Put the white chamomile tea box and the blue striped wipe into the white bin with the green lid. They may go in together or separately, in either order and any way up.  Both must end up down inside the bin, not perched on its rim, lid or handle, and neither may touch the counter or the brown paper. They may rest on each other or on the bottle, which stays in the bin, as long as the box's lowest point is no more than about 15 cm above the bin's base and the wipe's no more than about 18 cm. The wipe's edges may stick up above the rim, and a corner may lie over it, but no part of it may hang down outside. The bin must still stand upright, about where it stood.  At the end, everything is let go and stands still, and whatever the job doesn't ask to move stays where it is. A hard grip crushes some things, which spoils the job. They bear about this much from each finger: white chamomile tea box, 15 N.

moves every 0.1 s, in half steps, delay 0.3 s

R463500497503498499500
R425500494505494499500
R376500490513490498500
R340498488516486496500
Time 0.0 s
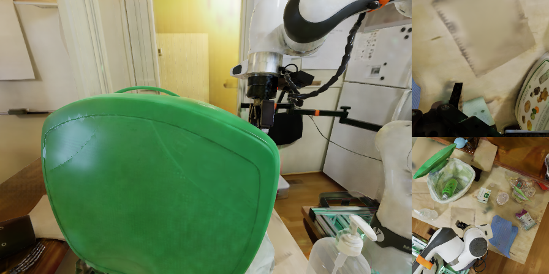C521 R535554370493597476500475403089e653473352

R320502488522484494500
R310506489523482492500
R311522492523482492500
R315536497525482493500
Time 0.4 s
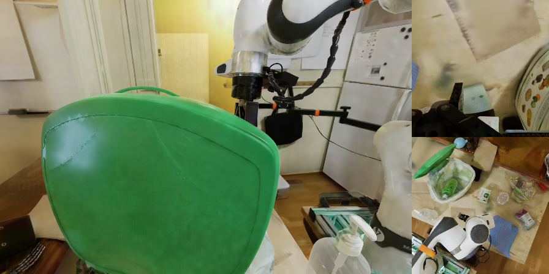C521 R522554368494598481505481402089e641470353

R333554500522484494500
R351564506522484494500
R381566510519486495500
R402564510515488497500
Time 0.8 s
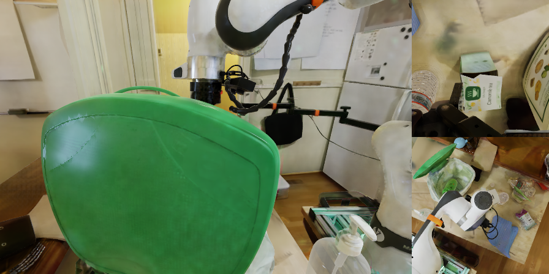C521 R497557365497599490513490401089e616469351

R433540512512492500500
R456516512509494501500
R475498511506496501500
R483488509503496502500
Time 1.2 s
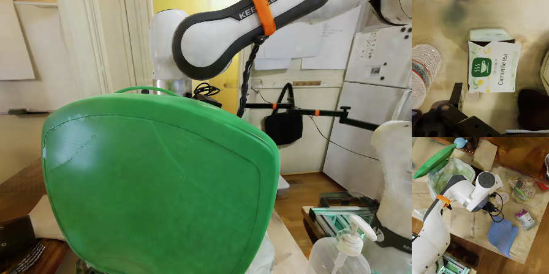C521 R482568364501600497518497402089e598472348

R488486509
R491490508
R493494508
R499498506
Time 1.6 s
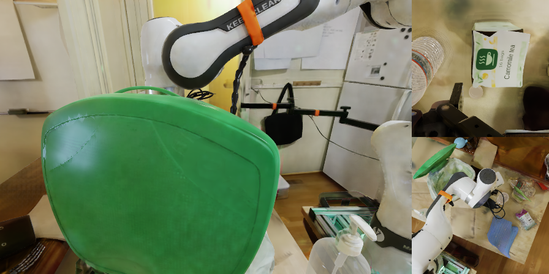C521 R479570364501600498519498402089e594474348

R500500504
hold
hold
hold
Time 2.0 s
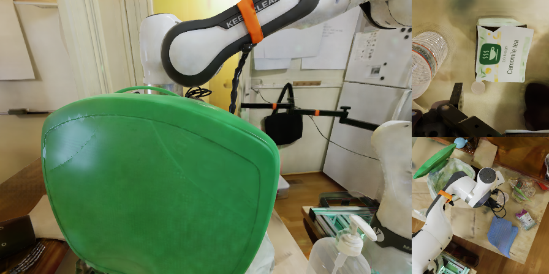C521 R477569365500600500520500402089e593474348

hold
R504500498
hold
hold
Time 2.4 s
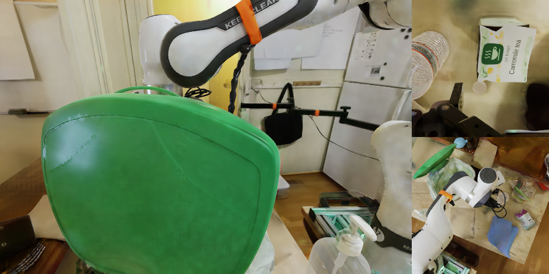C521 R477569366500600500520500402089e593474348

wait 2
R505532499
R509564496
R512596495
R509616496
R506622497
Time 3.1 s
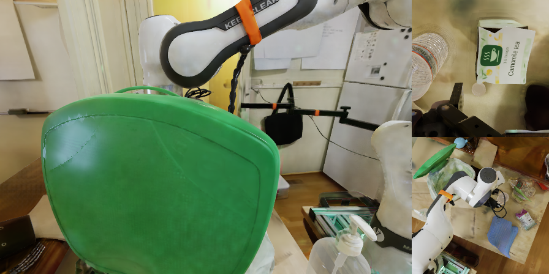C521 R478570365501600500520499402089e592474348

R503618495
R500600496499500506500
R500584493498502508500
R498552492496502507500
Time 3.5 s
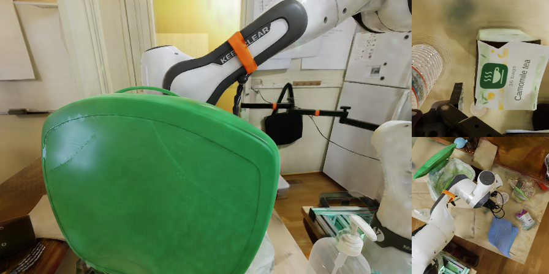C521 R479586366503600501520500402089e588476347

R498528492495502509500
R498510492495502509500
R498502492495502509500
R500502493493502508500
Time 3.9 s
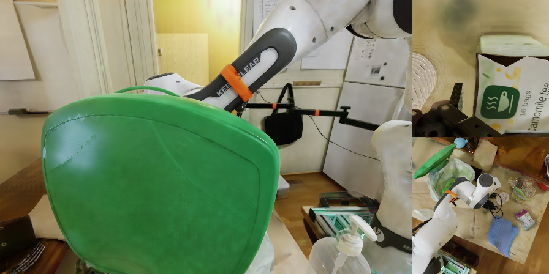C521 R480597366504600502521502402089e584479347

R500502493493502508500
R503502495494502506500
R505500496
R506496494
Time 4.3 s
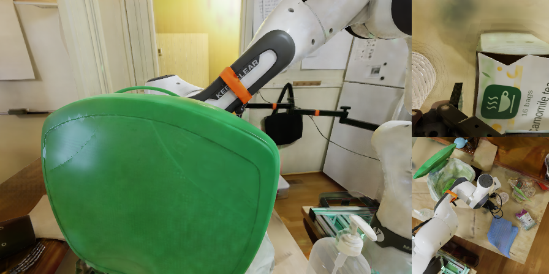C521 R479598366502600502521501402089e584479347

R505494496
R502494497
hold
hold
